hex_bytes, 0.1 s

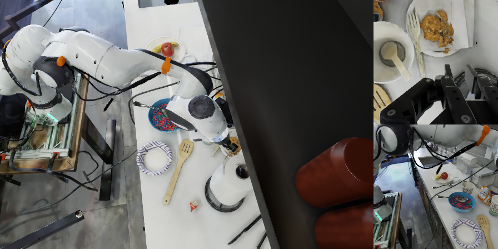R 157 855 349, 34 94 7, 67 -19 -72, 25. Camera 1010, 1 89 45, 100 -1 0

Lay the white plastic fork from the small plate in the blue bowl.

76A7838697F77FF80FB87
